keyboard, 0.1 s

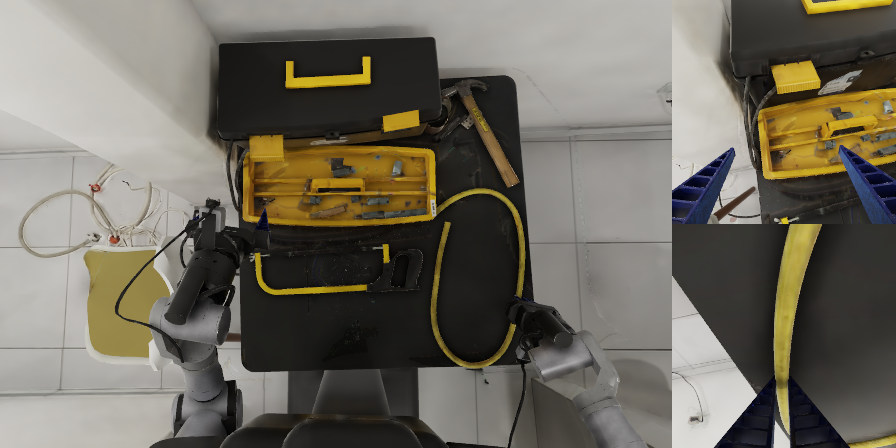R 417 1182 -72, 3 97 25, -98 -2 19, 13. L -244 935 130, 14 59 79, 99 -2 -15, 103. Camera 1200, -4 99 10, 100 4 0

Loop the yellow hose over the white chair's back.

R> d2 r13 s1 j3 x13 L> d5 r2 s3 k3 q2 l3 x9
